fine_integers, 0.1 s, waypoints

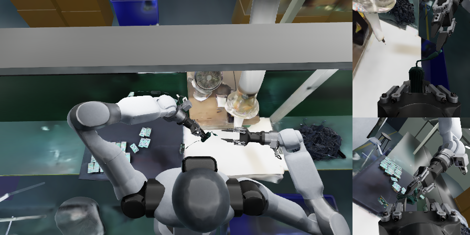R 291 -184 1075, 22 93 -28, 77 2 64, 43. L 309 -103 1015, -29 -70 -65, -89 -5 45, 24. Camera -37 57 1927, 45 0 -89, -2 -100 -1
29146,-18381,107547,-11508,-19521,-16130,4313,30921,-10322,101511,18099,-14118,2819,2423

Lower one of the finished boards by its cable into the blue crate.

29436,-15514,107117,-11533,-19455,-15635,3601,30894,-10333,101502,18095,-14113,2819,51
